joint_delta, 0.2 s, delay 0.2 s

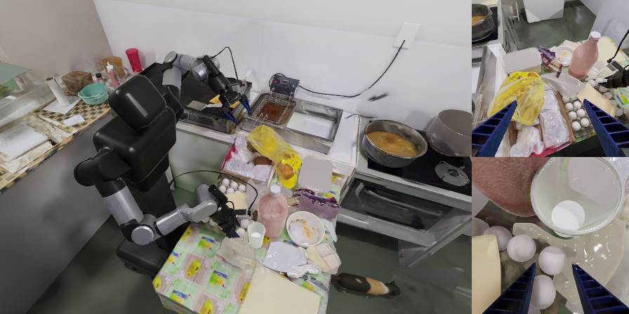R joints -41 -21 31 -98 -22 83 -65, 473 -62 41, 50 19 -84, 37 -93 0, 55. L joints 68 79 102 -139 109 50 73, 345 312 408, 78 -24 -58, -28 -96 2, 103. Camera 661 -565 1108, -26 64 -72, 93 38 0

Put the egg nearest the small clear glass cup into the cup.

R493494513509495488508499
